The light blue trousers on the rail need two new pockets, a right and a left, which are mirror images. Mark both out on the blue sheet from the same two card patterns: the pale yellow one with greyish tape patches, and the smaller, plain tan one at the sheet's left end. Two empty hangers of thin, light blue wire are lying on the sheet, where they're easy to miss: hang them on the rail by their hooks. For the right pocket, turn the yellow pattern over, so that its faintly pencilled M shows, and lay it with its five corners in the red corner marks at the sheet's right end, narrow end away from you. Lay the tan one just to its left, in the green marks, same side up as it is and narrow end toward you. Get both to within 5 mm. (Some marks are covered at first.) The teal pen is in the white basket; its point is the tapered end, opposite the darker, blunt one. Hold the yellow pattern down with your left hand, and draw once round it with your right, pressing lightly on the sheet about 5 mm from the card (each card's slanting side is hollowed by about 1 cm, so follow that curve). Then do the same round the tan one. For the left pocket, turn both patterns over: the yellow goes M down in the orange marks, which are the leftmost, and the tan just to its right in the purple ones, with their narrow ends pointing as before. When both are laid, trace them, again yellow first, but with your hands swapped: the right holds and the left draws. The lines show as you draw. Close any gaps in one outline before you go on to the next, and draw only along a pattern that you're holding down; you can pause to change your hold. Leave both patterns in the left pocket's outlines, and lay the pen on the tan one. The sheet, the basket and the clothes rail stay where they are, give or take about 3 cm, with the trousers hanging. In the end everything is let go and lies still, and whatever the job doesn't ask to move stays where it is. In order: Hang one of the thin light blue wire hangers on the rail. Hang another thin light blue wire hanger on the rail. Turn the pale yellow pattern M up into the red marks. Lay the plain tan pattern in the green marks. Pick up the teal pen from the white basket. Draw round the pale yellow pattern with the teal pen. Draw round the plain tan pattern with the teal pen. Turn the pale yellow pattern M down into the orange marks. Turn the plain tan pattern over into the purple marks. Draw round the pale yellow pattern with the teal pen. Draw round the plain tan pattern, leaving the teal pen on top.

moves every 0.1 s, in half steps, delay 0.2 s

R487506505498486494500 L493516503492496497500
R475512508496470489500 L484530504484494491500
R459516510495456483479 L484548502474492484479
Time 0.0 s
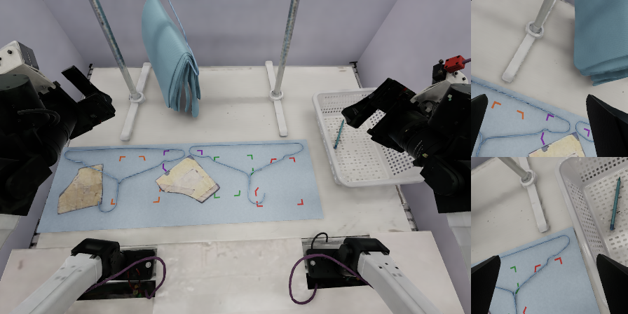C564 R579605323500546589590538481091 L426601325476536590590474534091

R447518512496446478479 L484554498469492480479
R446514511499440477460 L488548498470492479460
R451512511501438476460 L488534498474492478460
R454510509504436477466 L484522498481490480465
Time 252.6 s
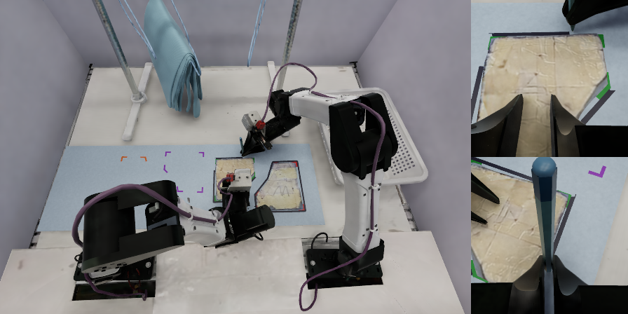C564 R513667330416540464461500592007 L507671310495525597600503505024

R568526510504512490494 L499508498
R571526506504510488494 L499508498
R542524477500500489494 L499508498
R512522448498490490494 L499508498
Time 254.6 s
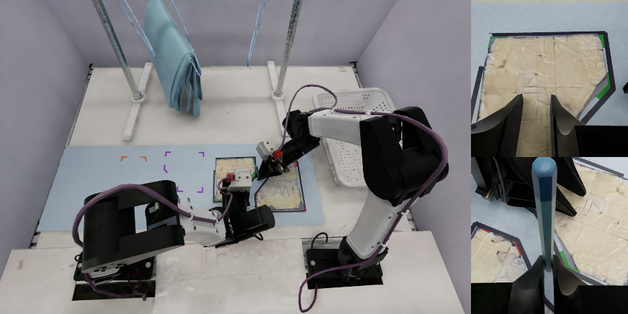C564 R524666308421547461456501590007 L507671310495525597600503505024

R490476519500502506494 L513472501502500488500
R490478519502502506494 L516466502503500486500
R492478518502502506494 L517462504502500484500
R492476518 L517460504502500484500
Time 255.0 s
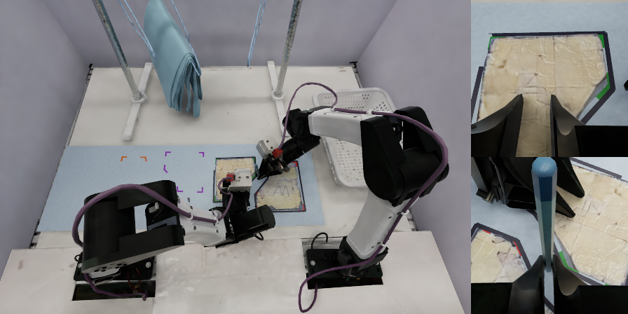C564 R523665308421547461456502590007 L507671310495525597600503505024

R493474516 L516456502503500486500
R493478514 L512456504504500488500
R494480511 L510460503504500488500
R494482513 L508462503504500490500
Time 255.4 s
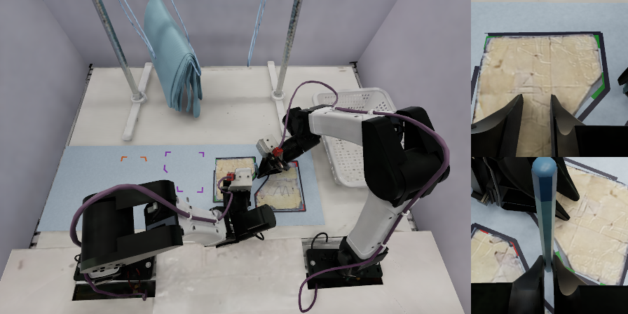C564 R523664309420547461456500590007 L508670310496526596600501504024

R494484513 L506464504504498490500
R494484513 L506464504504498490500
R496486510 L506464504504498490500
R497492503 L506468504505498491500
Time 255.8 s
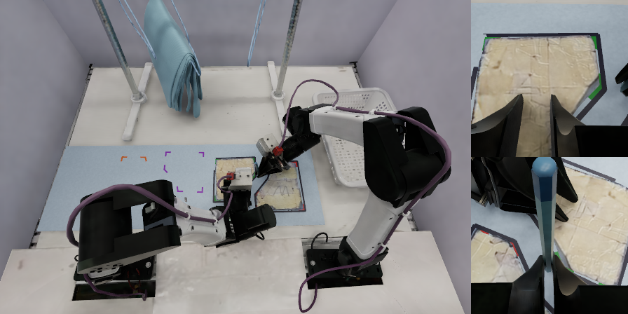C564 R523663309420547461456500590007 L508670310496527596600501504024

L501478504504498494500
L499492503
hold
hold
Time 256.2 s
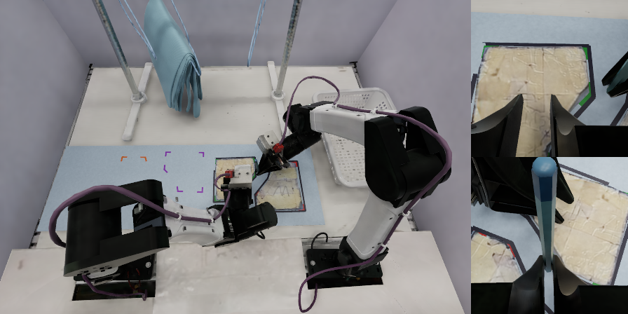C564 R523661311420546462457500590007 L509666311497526597600496504024

hold
hold
R501504502
R501504502
hold
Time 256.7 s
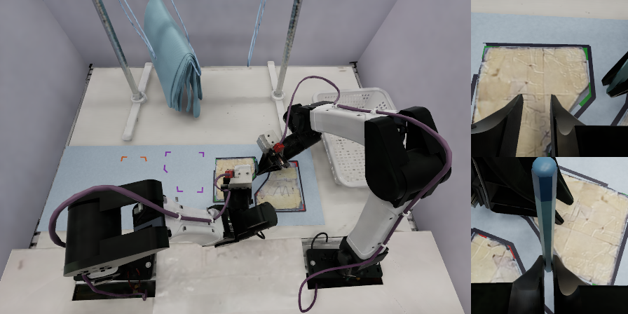C564 R522661310419545462457500590007 L509665311497525597600496504024

hold
hold
hold
hold
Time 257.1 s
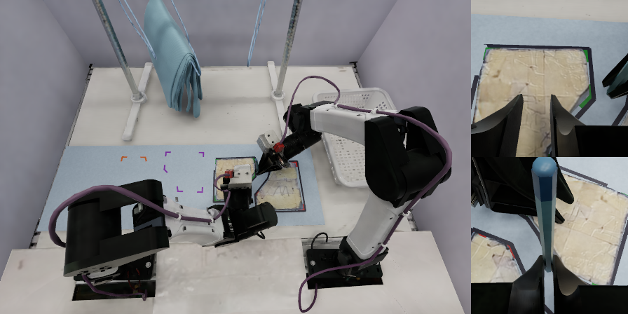C564 R523661311419545462457500591007 L509665311497525597600496505024

R500504500
R500504500
R500504500
R499504498
R499504498
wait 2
R477494513501508504494 L494494491
R455486527503516507494 L490486485499500503500
R434480545503524514494 L483486479500500504500
R424472552502528516494 L479484474498500507500
R426464553503526518494 L481486473
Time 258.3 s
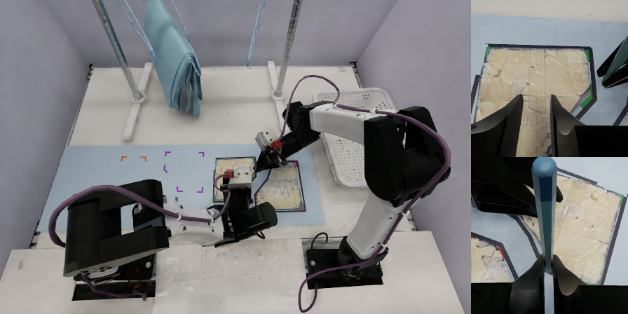C564 R520661314417545466461498592007 L509665311496525597600496505024

R424458554501526519494 L479490474498500507500
R421456551501524519494 L480492476498500507500
R418458543498524518494 L482490475500500506500
R415456540497522520494 L483484474
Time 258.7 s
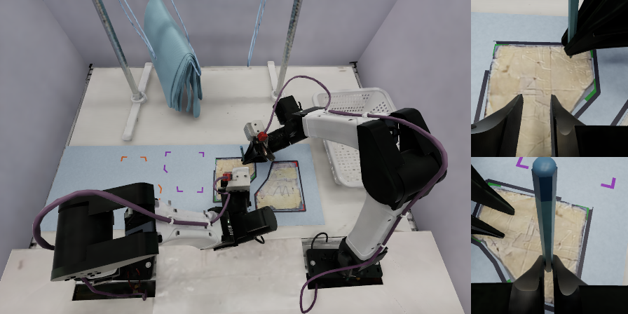C564 R511661321412541476473498596007 L507664308496525597600498505024

R416456542497524520494 L485482474501502504500
R416462544498526522494 L483480474
R416472544497528520494 L483482474
R416484542495530521494 L481484473500502504500
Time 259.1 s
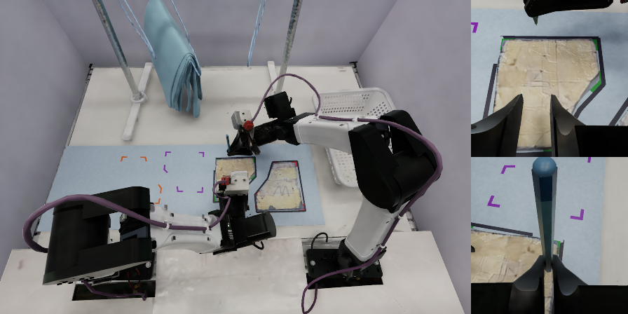C564 R499656327407533483481497598007 L506663305496526597600499505024

R438510527496524512494 L482490477
R459526512497516508494 L486494480
R480530504499512503494 L490496485
R491534504501510502494 L493508488
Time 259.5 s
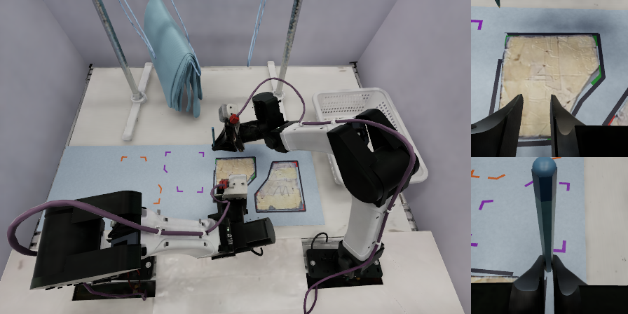C564 R488656330404525490489500599007 L505662303496526597600500504024

R493532503503508501494 L496518491
R494530502504508500494 L497524493
R494520502504506500494 L495524493
R494510500504506500494 L495524493
